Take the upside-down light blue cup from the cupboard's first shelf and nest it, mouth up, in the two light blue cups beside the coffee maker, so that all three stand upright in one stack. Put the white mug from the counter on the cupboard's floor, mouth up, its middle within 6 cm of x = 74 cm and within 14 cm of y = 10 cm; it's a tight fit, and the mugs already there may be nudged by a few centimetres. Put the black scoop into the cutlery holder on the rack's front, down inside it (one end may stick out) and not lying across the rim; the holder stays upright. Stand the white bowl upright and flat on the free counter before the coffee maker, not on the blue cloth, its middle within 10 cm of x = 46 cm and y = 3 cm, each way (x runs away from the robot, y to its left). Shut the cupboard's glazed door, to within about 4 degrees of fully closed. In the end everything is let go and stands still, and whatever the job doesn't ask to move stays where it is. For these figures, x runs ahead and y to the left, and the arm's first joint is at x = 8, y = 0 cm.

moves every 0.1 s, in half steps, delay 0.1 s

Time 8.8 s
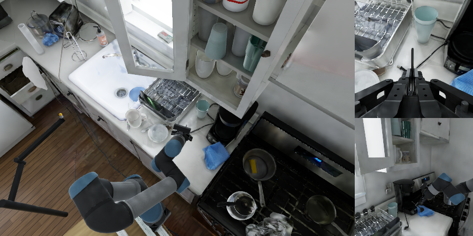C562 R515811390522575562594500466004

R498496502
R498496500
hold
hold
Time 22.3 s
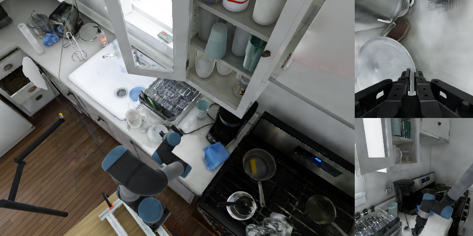C562 R483855397477590537569542441006

R480436406
R482446418
R486456434
R491470456
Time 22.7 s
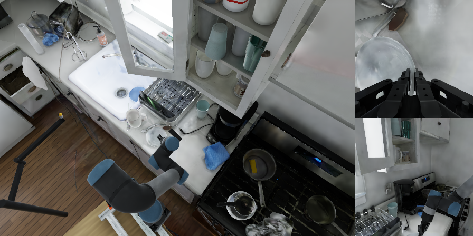C562 R481848387477590537569542441006

R495482474
R498488486
R498494494
R500496498
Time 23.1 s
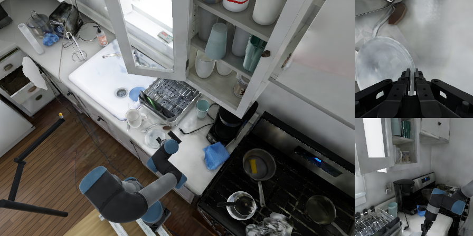C562 R480846383477590537569542441006

hold
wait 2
R512500498
R548506487498500498494
R595514470
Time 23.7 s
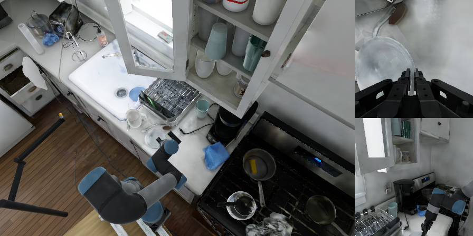C562 R480845382478590537569542441006

R647522445496500498494
R688528420
R710530393
R713530373
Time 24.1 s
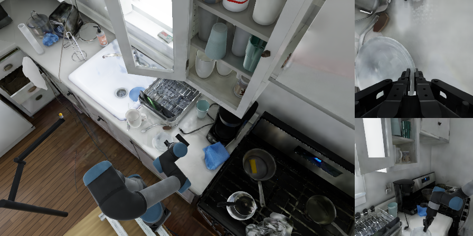C562 R495848377478591536570540441006

R697526361502500502494
R667522368
R624516391
R580510426
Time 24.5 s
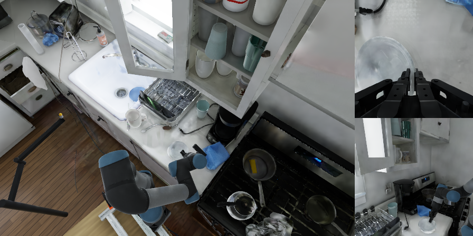C562 R519851361478590536570541441006

R547506455
R525502475
R514500488
R510500494
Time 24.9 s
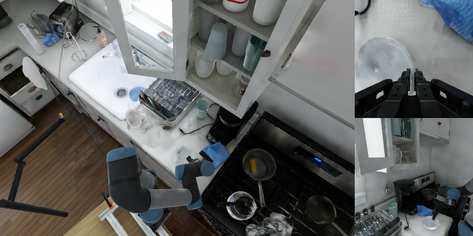C562 R526852354477590537569542441006

R506500498
hold
hold
hold
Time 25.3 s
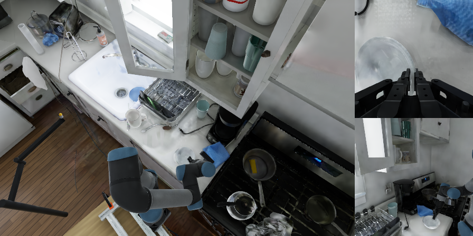C562 R527852354477590537569541441006

R498506502
R498514502
R498520502
R498524502
R496524500
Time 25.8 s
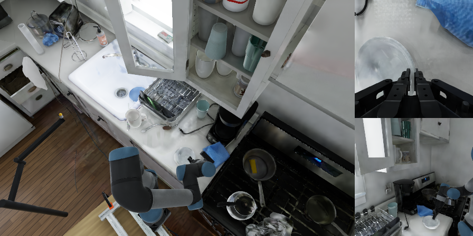C562 R527853354478590537570541441006

R494522500
R494518500500500502534
R494514500500500502534
R494510500500500502534
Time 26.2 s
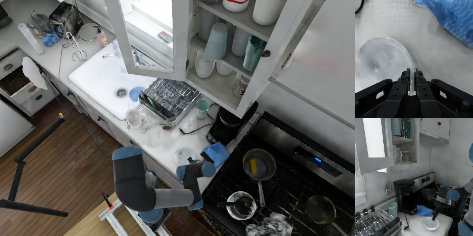C562 R527855354478590537570541441006

R494508500500500500534
R494506500502500500525
R492504500502500500510
R492504500
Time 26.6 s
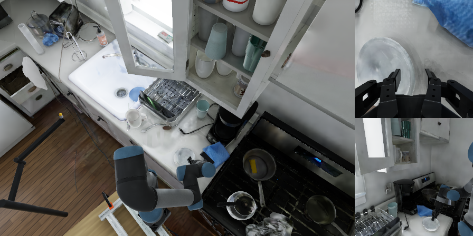C562 R527856354478590537570541441040

R494502500
R506466486
R515432474
R517404472500500500540
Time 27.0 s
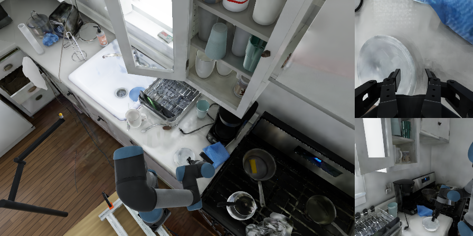C562 R526856354477590538569542441040

R517388476498500500540
R514400484498500500540
R510416490498500498540
R508442494500500498534
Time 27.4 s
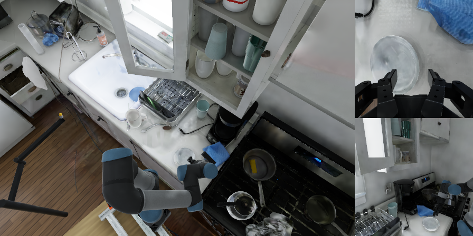C562 R528845351477590537569542441058

R508462498500500498519
R508476498500500498506
R506486500500500498505
R506490500
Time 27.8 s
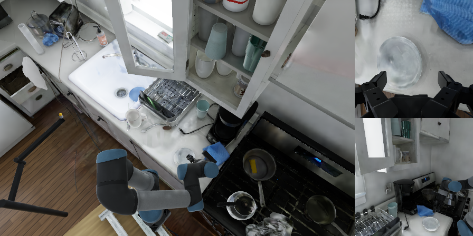C562 R528840350477590537569542441084

R506492500
R506494500
R504496500
R504498500
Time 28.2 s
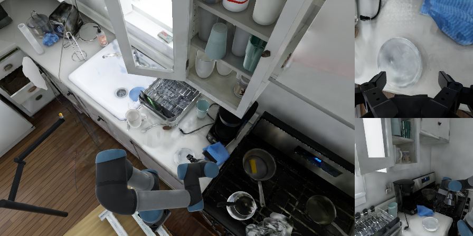C562 R529839350478590537569542441085

hold
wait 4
R498460518510502490500
R499416536519506476500
R497376552527508465500
